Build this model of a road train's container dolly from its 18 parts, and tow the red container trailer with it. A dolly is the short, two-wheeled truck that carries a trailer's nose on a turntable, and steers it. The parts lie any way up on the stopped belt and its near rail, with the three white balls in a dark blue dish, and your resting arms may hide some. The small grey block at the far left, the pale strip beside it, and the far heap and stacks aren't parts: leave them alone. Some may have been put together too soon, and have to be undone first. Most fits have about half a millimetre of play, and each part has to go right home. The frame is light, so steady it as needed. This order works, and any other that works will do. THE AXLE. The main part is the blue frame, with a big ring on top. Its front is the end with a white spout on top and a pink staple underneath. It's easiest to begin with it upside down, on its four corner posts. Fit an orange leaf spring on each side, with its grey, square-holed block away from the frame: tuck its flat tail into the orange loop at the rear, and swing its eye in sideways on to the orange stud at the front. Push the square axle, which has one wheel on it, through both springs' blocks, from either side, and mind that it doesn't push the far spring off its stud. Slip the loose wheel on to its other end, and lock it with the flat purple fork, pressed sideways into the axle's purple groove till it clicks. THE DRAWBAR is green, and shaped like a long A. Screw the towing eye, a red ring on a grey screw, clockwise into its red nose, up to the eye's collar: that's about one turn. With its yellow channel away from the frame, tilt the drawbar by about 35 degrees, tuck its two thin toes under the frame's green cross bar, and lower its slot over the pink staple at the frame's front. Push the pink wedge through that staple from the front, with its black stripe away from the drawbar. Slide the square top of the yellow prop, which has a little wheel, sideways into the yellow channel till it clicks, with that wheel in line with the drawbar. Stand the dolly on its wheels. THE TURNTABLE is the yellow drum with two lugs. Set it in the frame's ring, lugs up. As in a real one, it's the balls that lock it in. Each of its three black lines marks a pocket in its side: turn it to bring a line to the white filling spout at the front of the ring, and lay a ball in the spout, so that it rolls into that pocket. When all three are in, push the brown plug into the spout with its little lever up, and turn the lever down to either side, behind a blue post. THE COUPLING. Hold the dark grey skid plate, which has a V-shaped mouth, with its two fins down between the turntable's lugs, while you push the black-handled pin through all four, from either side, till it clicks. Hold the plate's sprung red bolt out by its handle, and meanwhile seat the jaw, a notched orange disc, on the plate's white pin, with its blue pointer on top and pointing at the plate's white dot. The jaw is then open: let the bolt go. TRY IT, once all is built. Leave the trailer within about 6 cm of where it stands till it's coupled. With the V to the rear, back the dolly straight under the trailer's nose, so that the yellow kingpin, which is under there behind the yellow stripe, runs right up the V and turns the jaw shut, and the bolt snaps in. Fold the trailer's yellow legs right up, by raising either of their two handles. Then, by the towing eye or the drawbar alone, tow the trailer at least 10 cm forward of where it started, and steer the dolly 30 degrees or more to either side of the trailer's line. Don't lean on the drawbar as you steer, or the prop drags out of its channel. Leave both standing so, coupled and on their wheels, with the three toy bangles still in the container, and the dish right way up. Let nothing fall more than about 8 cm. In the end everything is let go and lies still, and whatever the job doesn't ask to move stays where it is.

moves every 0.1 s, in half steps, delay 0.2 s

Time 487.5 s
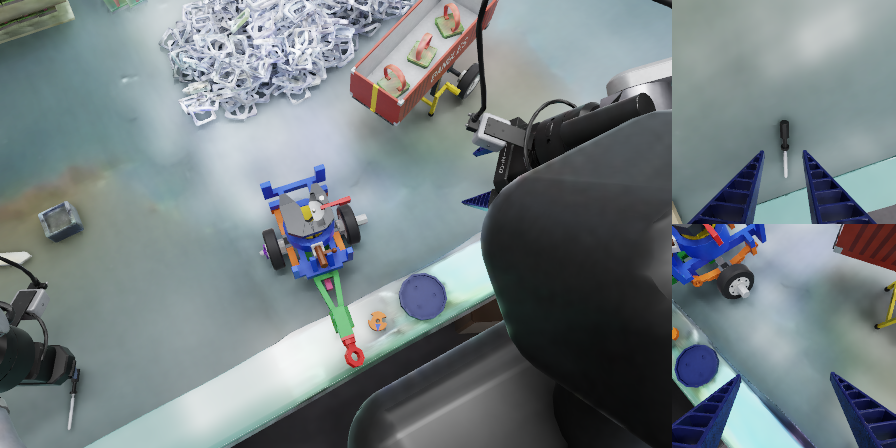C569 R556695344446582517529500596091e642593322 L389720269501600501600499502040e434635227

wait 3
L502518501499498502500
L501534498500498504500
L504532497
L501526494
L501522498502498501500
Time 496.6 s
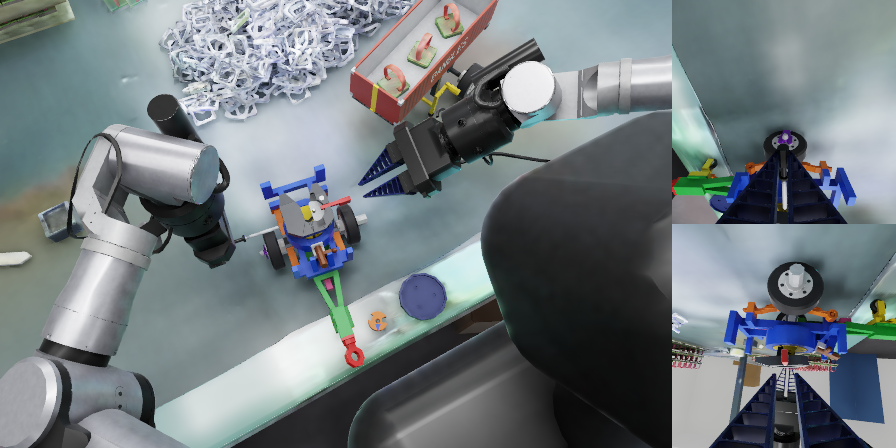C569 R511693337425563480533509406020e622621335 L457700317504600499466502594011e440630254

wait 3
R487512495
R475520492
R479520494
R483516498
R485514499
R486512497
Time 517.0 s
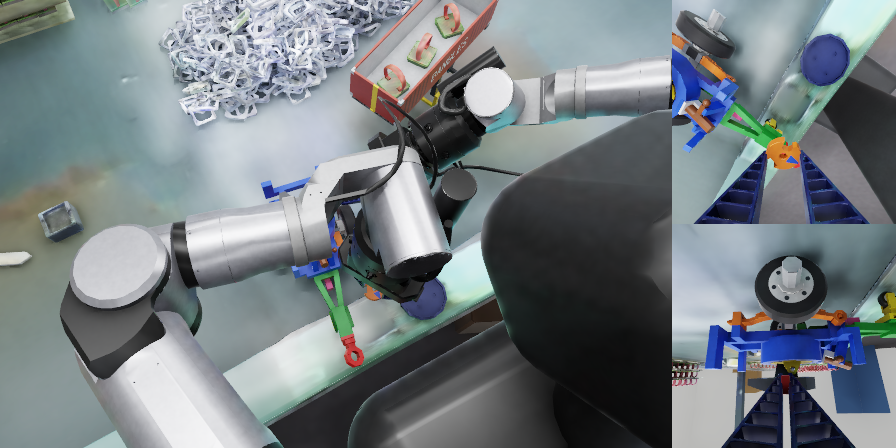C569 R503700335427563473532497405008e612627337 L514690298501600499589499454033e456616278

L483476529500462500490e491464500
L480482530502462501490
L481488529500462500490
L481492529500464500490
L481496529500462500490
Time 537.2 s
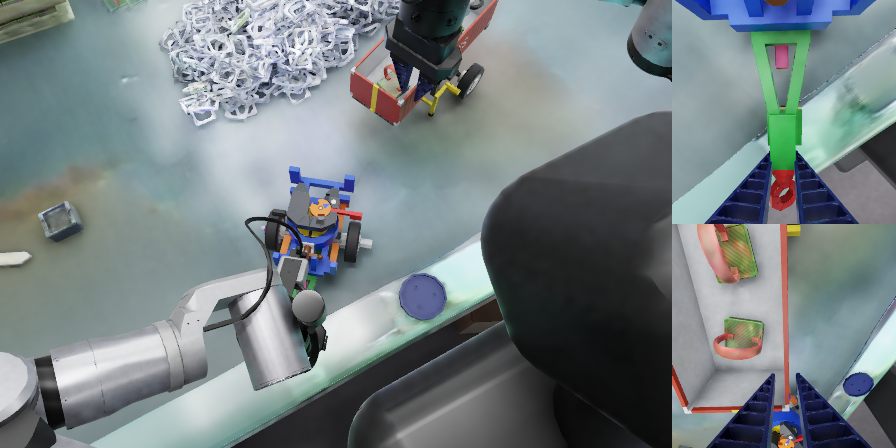C569 R532681375500600499577499436023e587599344 L480716283505599516597499476022e431612246

L470500532505520498490
L490500551505514498490
L510498565505508498490
L523498570
L517498547
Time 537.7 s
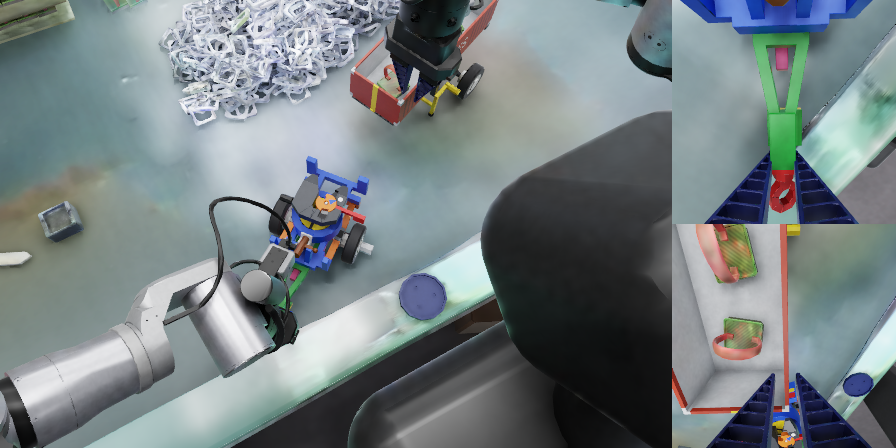C569 R532681375500600499577499436023e587599344 L475716292510598519591499459022e430609244

L517498547
L523500556503498499490
L516498544
L516498544
L522500558
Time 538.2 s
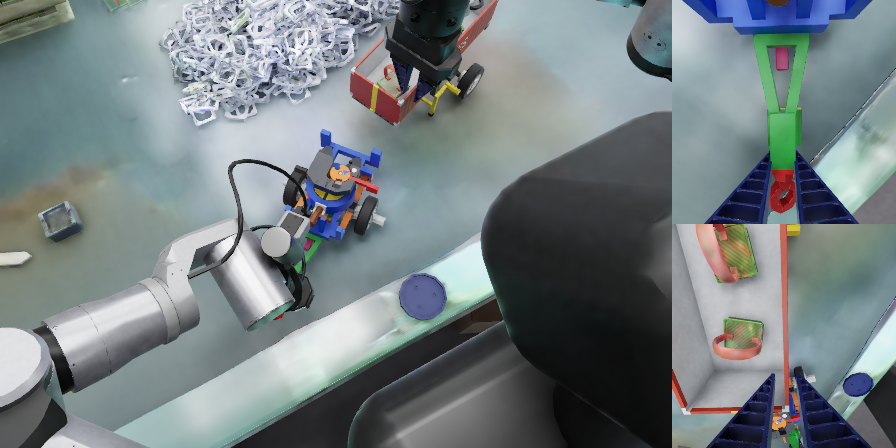C569 R532681375500600499577499436023e587599344 L480716305510597521591499459022e435612254

L521498573503504499490
L512498569503508499490
L505498543
L491496536502512501490
L481498537502520501490
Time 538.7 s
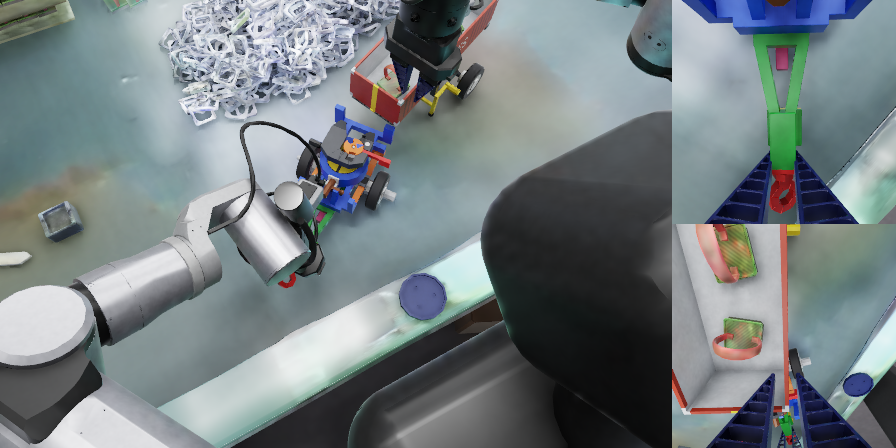C569 R532681375500600499577499436023e587599344 L484717318512597521590499456022e440614262

L482496540502518501490e507510508
L490496524500508500490e505510503
L493498519501506498490
L490498520500510500490
L493498519500508500490
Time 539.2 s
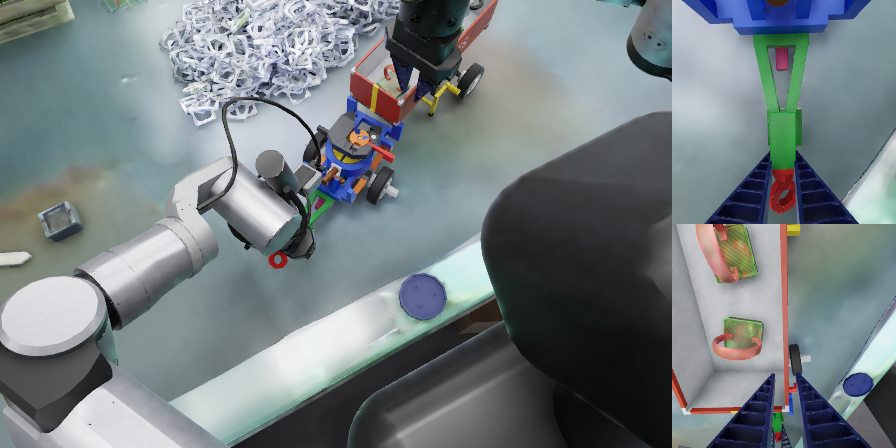C569 R532681375500600499577499436023e587599344 L480717325514597520582500443022e442616265

L495498515500506500490
L493498514500506500490
L494498512500506500490
L494498512500504500490
L494498512500504500490
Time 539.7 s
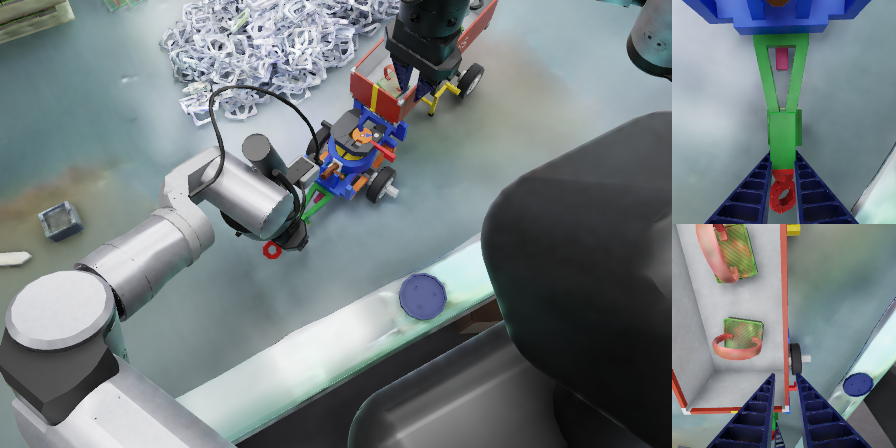C569 R532681375500600499577499436023e587599344 L479717329515597519578500437022e443616266

L494498508
L496498504
L498498504
hold
hold
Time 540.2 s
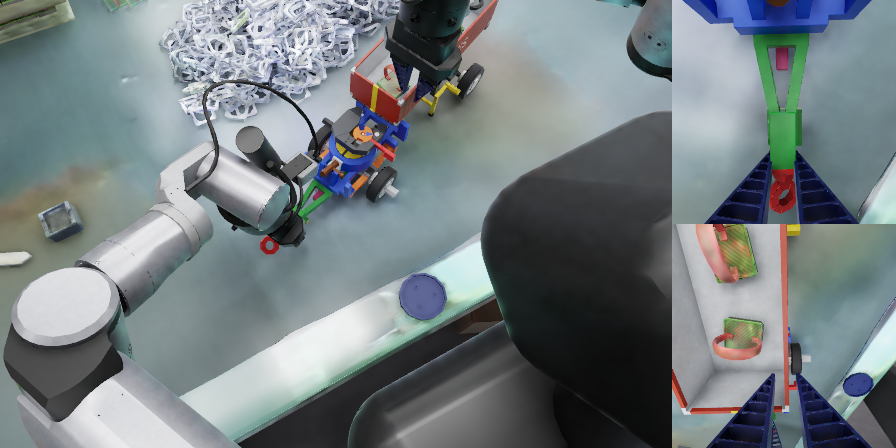C569 R532681375500600499577499436023e587599344 L478717330516597518577499436022e444617267

hold
hold
R500500500500500500477
R500500500500500500477
R500500500500500500489
hold
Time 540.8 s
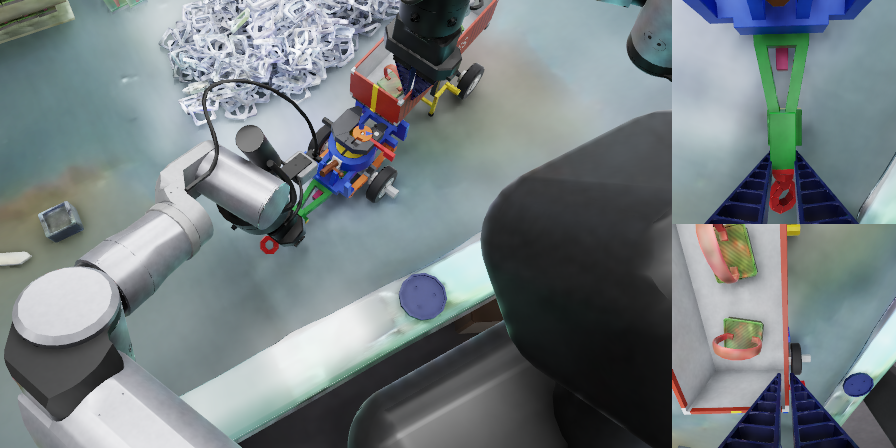C569 R532681375500600499577499436004e587599344 L478717330516597518577499436022e444617267

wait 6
L503498504
L505498507
L508500511
L505500507
L504500506
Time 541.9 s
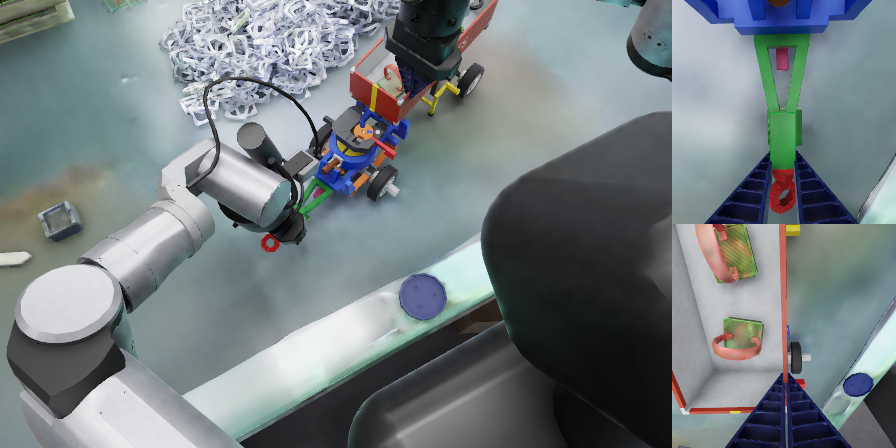C569 R532681375500600499577499436004e587599344 L479716331516597518577499436022e445617268

L505500507
L506500510499502502490
L504500506
L504500504
L506502505
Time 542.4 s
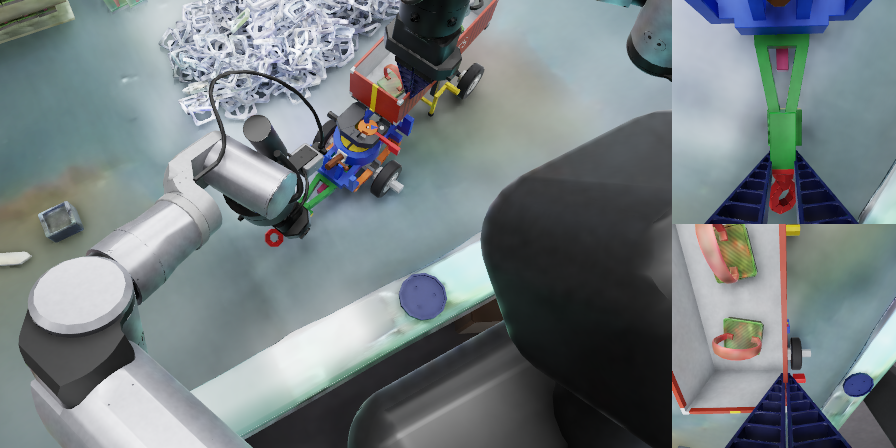C569 R532681375500600499577499436004e587599344 L480716334515597518577500436022e447617270

L507502508
L504502504
L504502504
L506502505
L507502508
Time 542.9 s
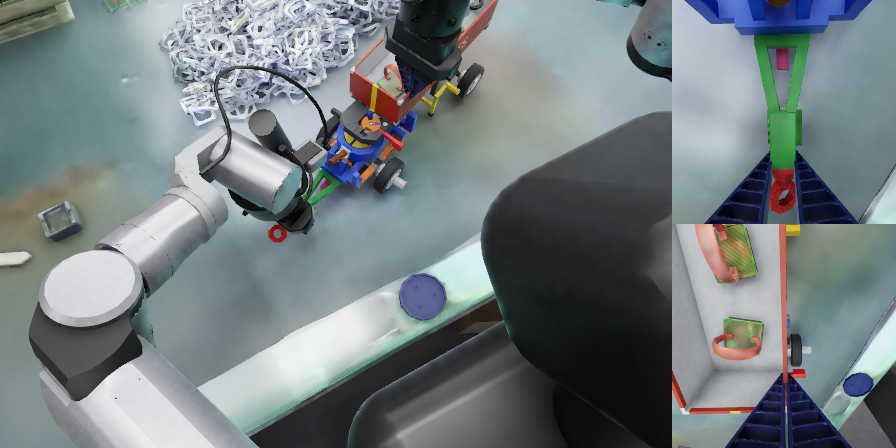C569 R532681375500600499577499436004e587599344 L482716335515597518577500436022e449618271

L504502504
L504500504
L506500505
L507502508
L504502504
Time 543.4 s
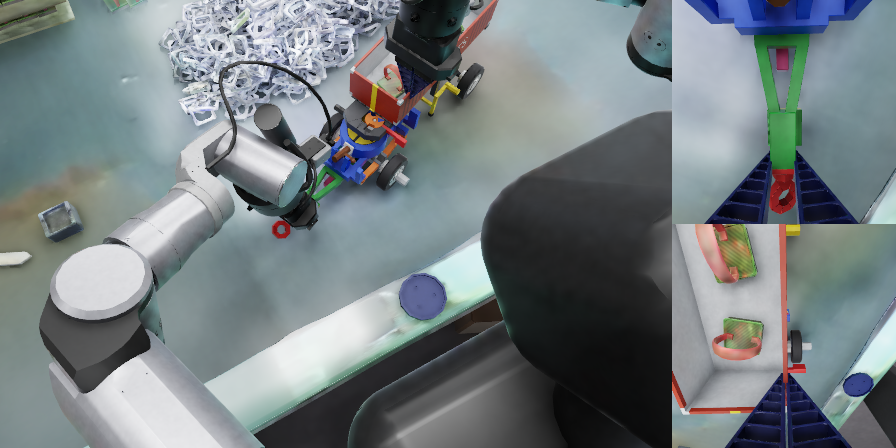C569 R532681375500600499577499436004e587599344 L484716337515597518577500436022e450618273

L504502504
L506502505
L508502506
L504500504
L504500504
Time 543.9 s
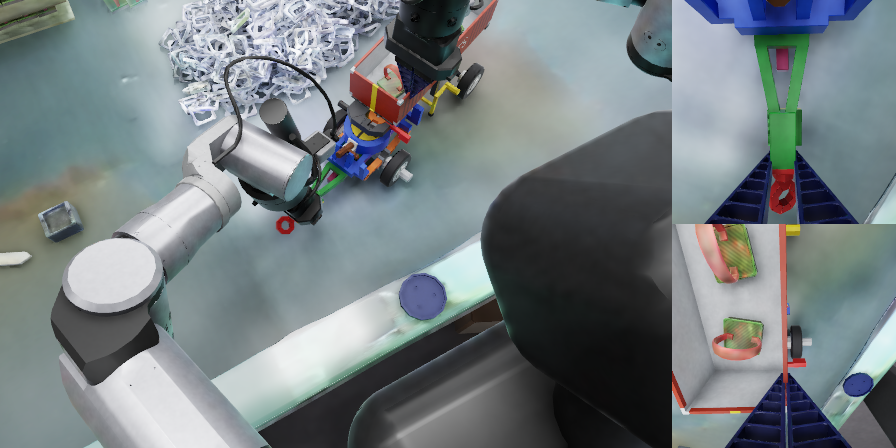C569 R532681375500600499577499436004e587599344 L485716339515597518577500436022e452619274

L506502505
L507502508
L504502504
L504502504
L508500506
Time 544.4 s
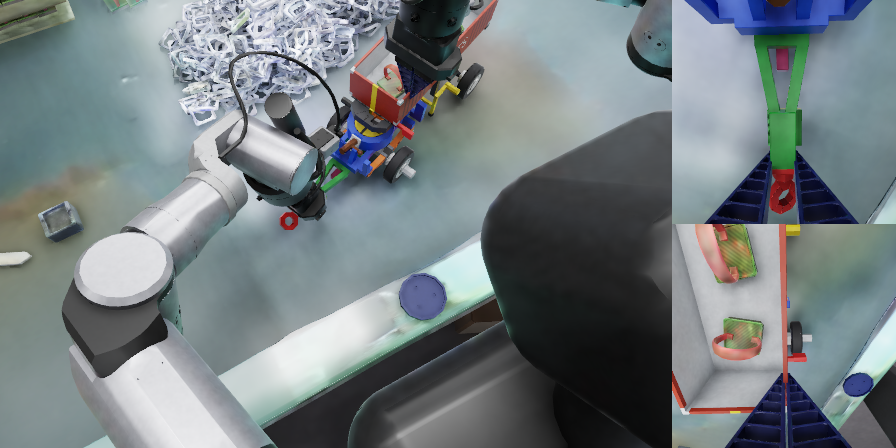C569 R532681375500600499577499436004e587599344 L487716341515597518577500436022e454619276

L507500508
L504502504
L506502505
L508502506
L508500506
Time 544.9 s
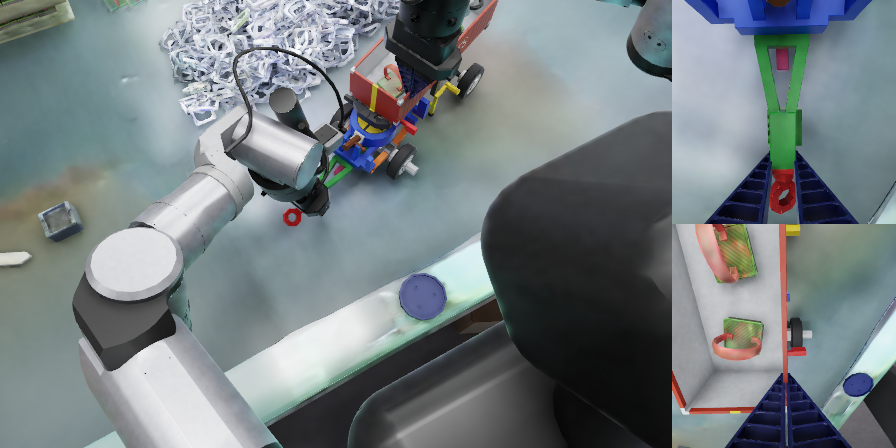C569 R532681375500600499577499436004e587599344 L488716343515597518577500436022e456620277

L504500504
L506502505
L508502506
L507502508
L504500504
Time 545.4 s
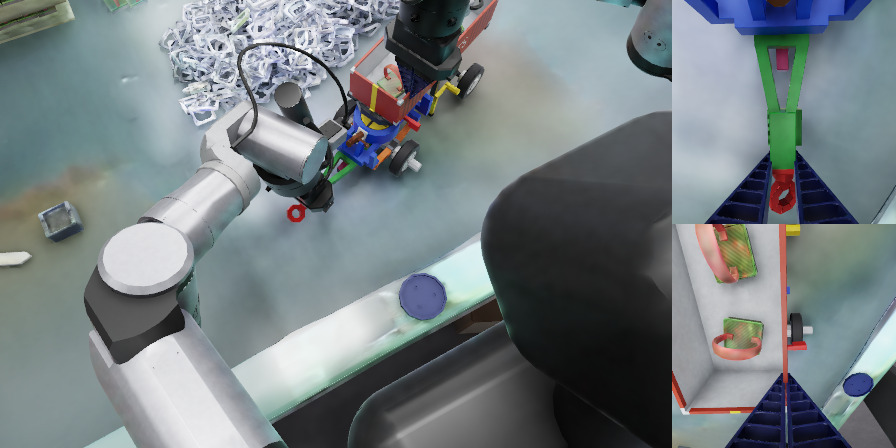C569 R532681375500600499577499436004e587599344 L490716345515597518577500436022e458620279

L504500504
L508502506
L509502509
L504500504
L506500505
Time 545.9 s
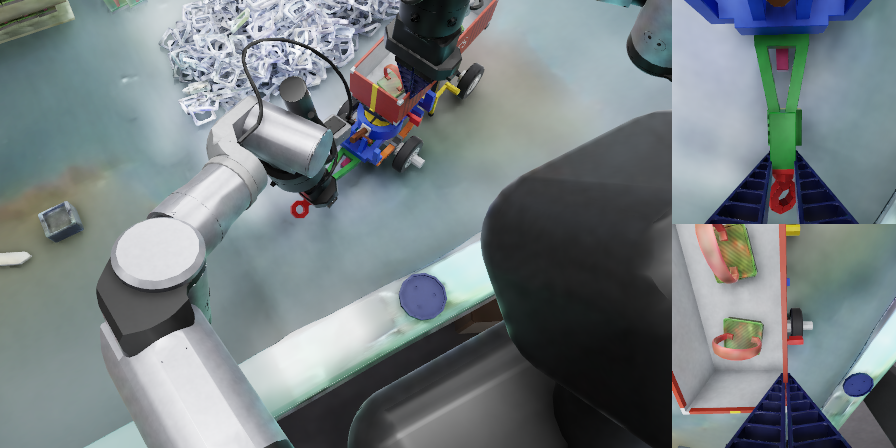C569 R532681375500600499577499436004e587599344 L491716347515597518577500436022e461621280

L509500509
L512500511
R497500496 L510498507
R496498496 L511498510
R496498496 L513498513
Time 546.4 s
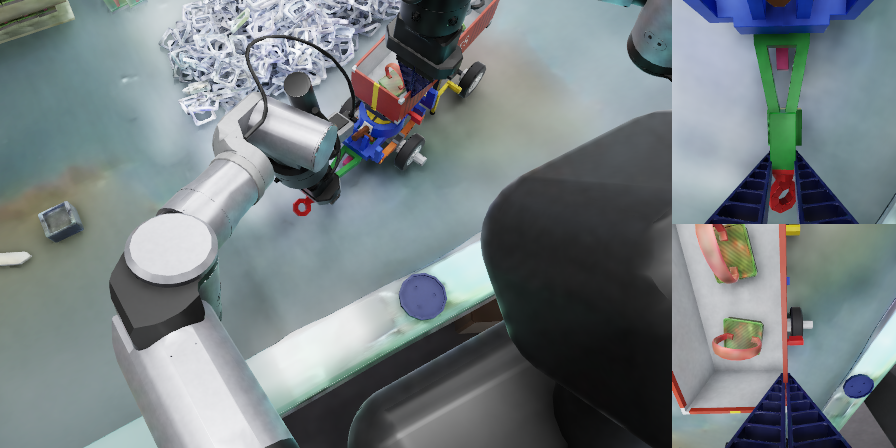C569 R533682376500600500577499436004e587599344 L492716348515597517577500436022e463621281

R496500496 L515496514
R493500492 L514494512
R493500492 L511494510
R493500492 L510494507
R493500492 L510494507
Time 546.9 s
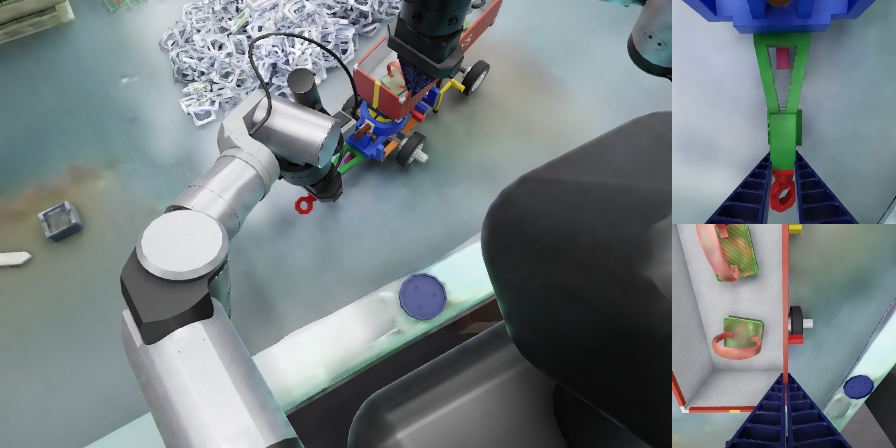C569 R533681376501600500577499436004e587599344 L493717349514598517577500436022e465622282

R493500492 L510494507
R493500492 L510494507
R493500492 L510494507
R493500492 L510494507
R493500492 L510494507
R493500492 L507494504
R493500492 L503494499
R493500492 L503496499
R495500493 L501498498
R496498496 L498500495
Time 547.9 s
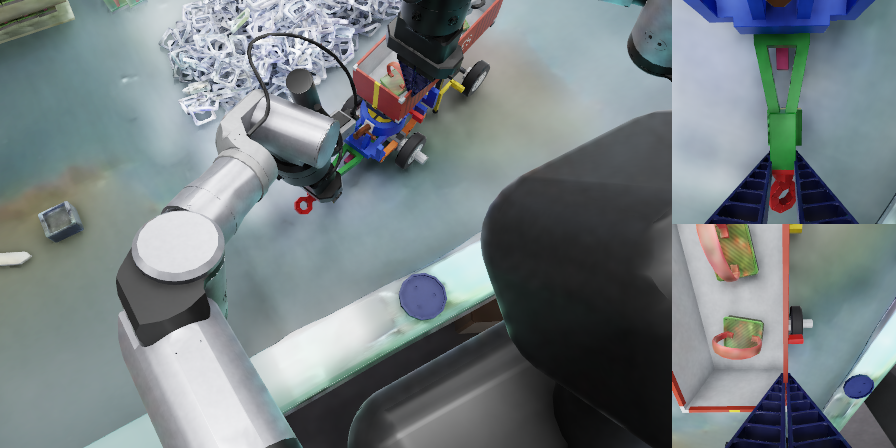C569 R533682376501600500577499436004e587599344 L493716348515597517577500436022e464621282

R496498496 L498500495
R496500498 L496500494
L496502491
L496502491
L496502491
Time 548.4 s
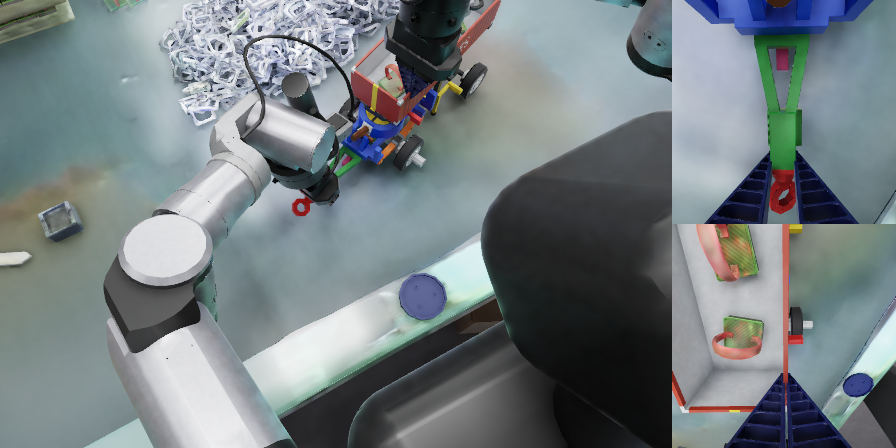C569 R532682375500600499577499436004e587599344 L491716347515597518577500436022e461620280

L492504489
L492504489
L493504487
L491506487
L492506489
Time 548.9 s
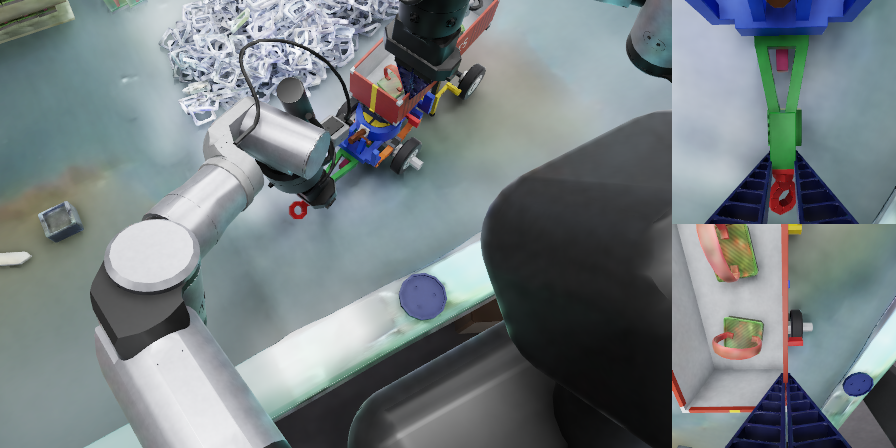C569 R532682375500600499577499436004e587599344 L490715345515597518577500436022e459620279

L496506491
L496506494
L496506494
L496506494
L496506494
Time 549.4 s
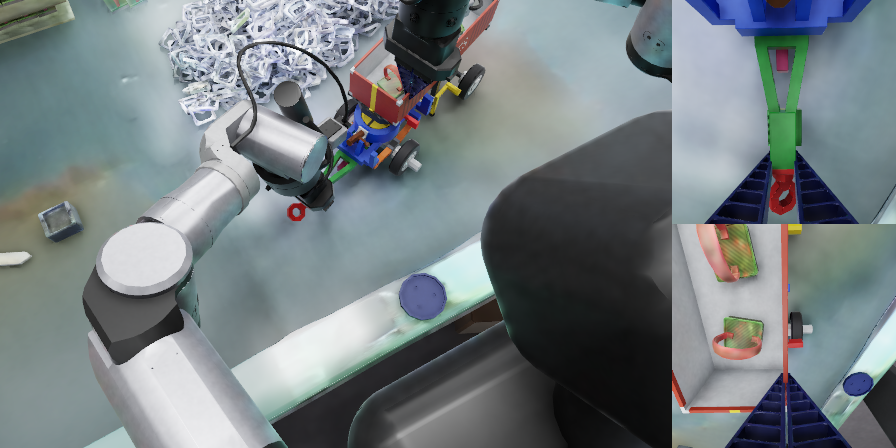C569 R532681375500600499577499436004e587599344 L490715345516597519576500436022e458620278

L496506494
L496504494
L496504494
L498504495
L498504495
L503506499500500500490
L505508503
L506508505501500498490
L507506508502500496490
L511506510
L512504511504500497490
L510504507
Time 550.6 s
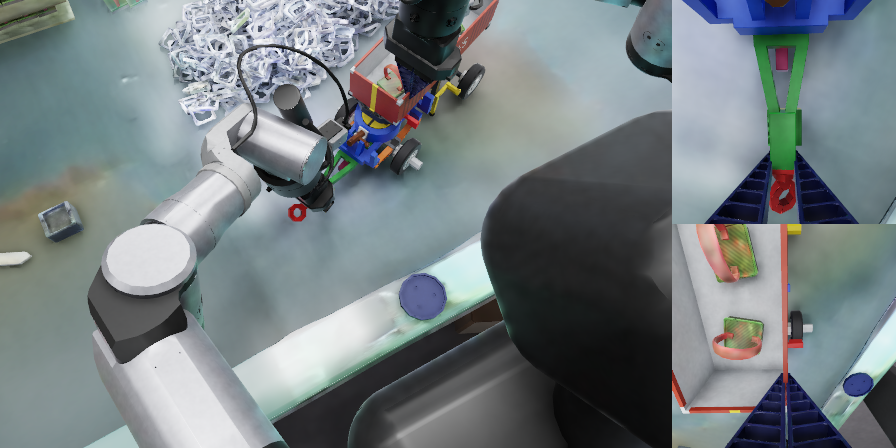C569 R532681375500600499577499436004e587599344 L490717346517597519576500435022e459621279

L505504503
L503504499
L503504499
L503504499
L503504499
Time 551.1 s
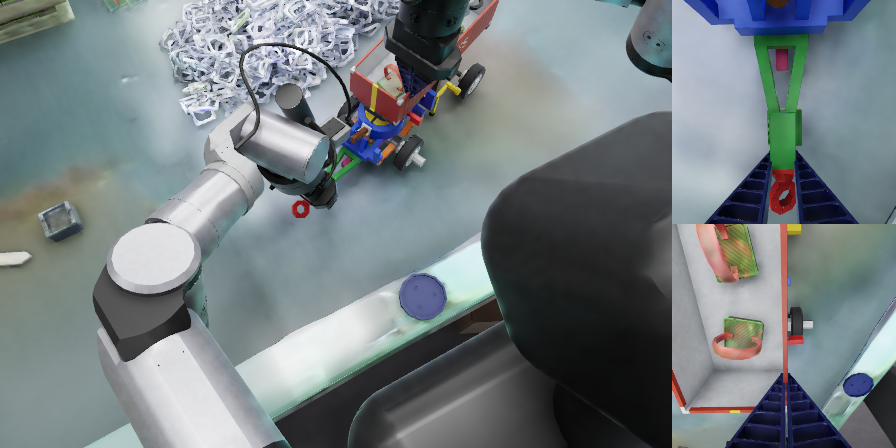C569 R532681375500600499577499436004e587599344 L492717347517596521576500435022e459622279

L501504498
L501504498
L501504498
L501504498
L501504498
R499500497500500500518 L501504498
R499500497500500500518 L501504498
R501500498500500500513 L501504498
L501504498
L501504498
L501504498
L501504498
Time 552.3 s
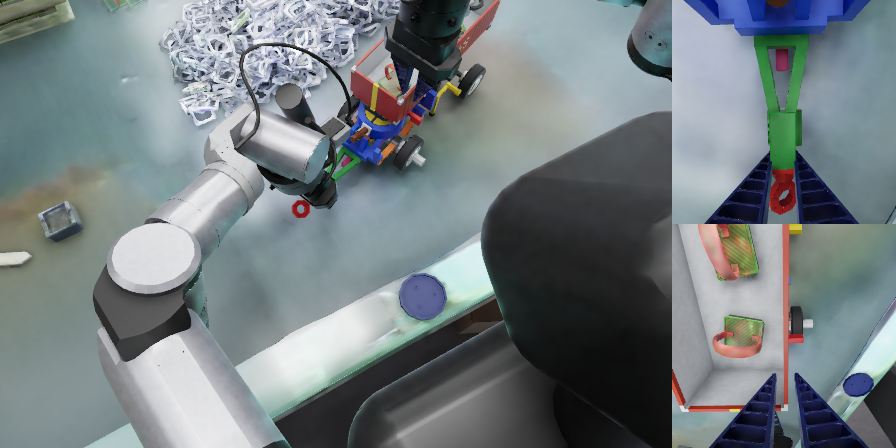C569 R532681375500600499577500436020e587598344 L492717347517596521576500435022e459622279

L501504498
L501504498
L501504498
L501504498
L501504498
L501504498
L501504498
L501504498
R499474502 L501504498
R499450502 L501504498
R496434503 L501504498
R497436501 L501504498
R508454511512496513505 L501504498
R518472518523492525505 L501504498
R535484520525490526500 L501504498
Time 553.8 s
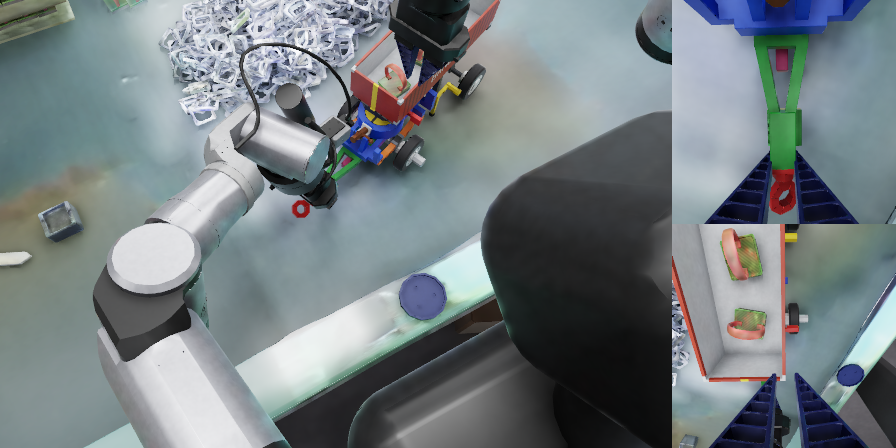C569 R532668376496600503577504437022e593593342 L492717347517596521576500435022e459622279

R536488518525488526500 L501504498
R540490523525488526500 L501504498
R543494522525490526500 L501504498
R542498523527492527500e597506455 L501504498
R543502522528492525500e587504452 L501504498
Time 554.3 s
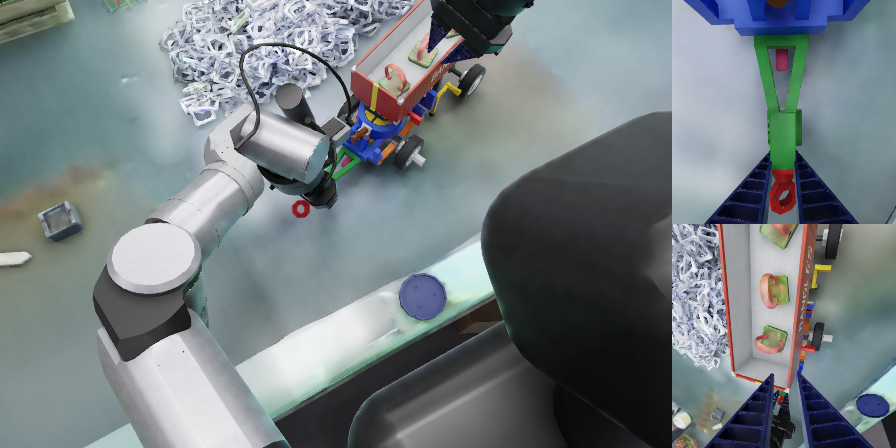C569 R542665384471592525577538449025e620590336 L492717347517596521576500435022e459622279

R541502521526492524500 L501504498
R542502523526492524500 L501504498
R545516525527494522500 L501504498
R547534522527496522500 L501504498
R541554516522496518500 L501504498
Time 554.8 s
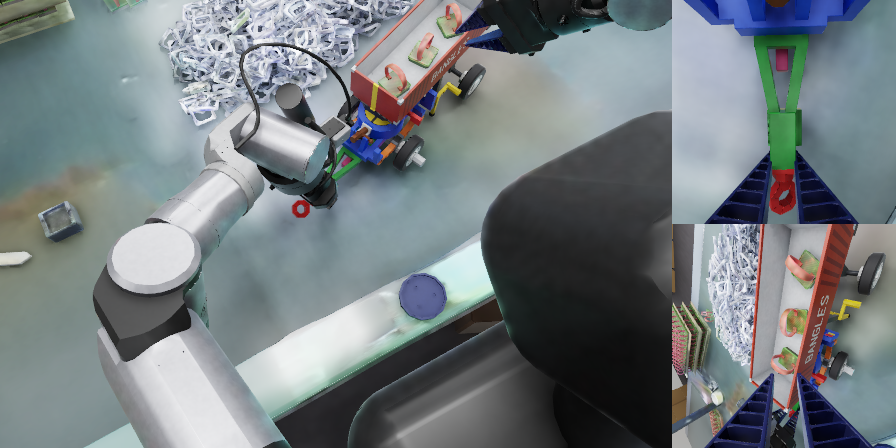C569 R552664391448573545567567468025e638590325 L492717347517596521576500435022e459622279

R536568514517496515500 L501504498
R532572516515498514500 L501504498
R524550510507500508500 L501504498
R512548506504496506500 L501504498
R511558510507496508500 L501504498
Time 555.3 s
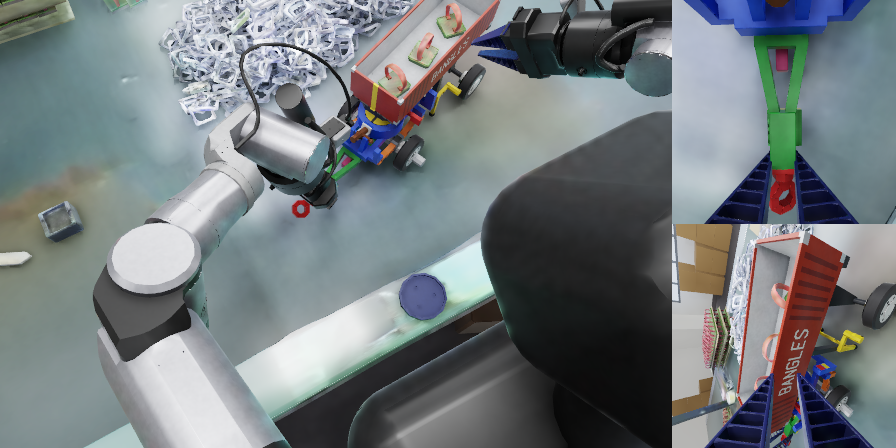C569 R560678395438557555558580482025e642596323 L492717347517596521576500435022e459622279

R517578506508496506500e492564512 L501504498
R515554505507500504500 L501504498
R510550507505502503500 L501504498
R504558506506500505500 L501504498
R506572501 L501504498
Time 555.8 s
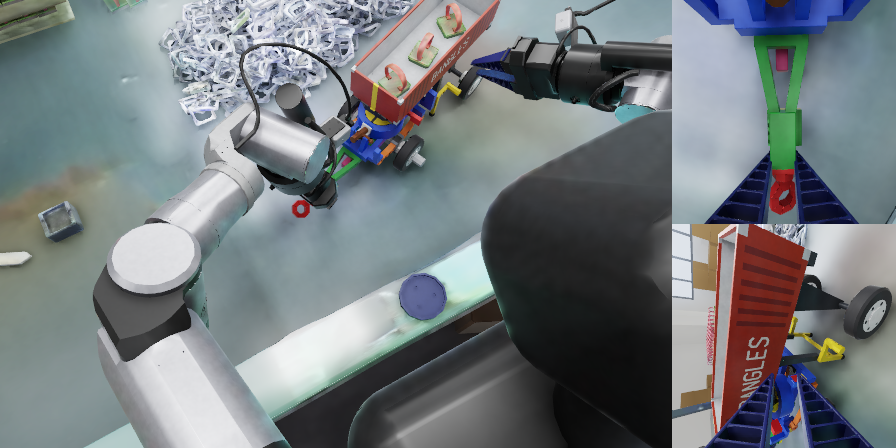C569 R562691397434549557553584489025e640607325 L492717347517596521576500435022e459622279

R510554503502500501500 L501504498
R506542505504500502500 L501504498
R505542503 L501504498
R504540500502500501500 L501504498
R504530502504500502500 L501504498
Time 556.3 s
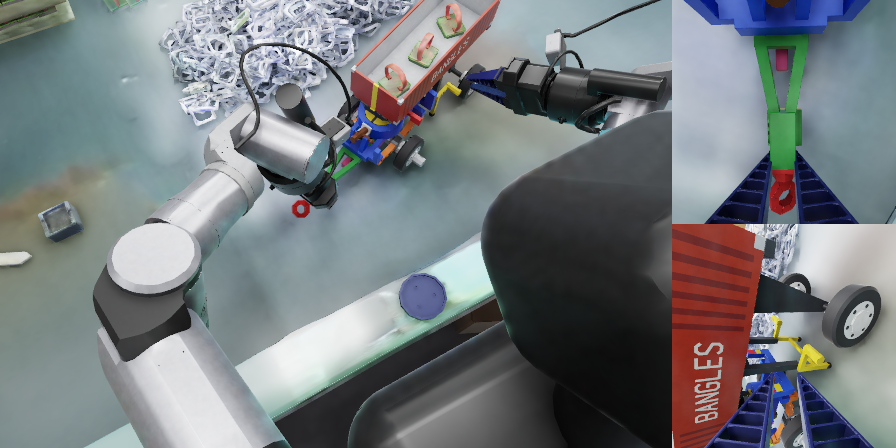C569 R563705397432546558551586492025e637617327 L492717347517596521576500435022e459622279

R504526502 L501504498
R504522500 L501504498
R504518502 L501504498
R503516499502500501500 L501504498
R501516498 L501504498
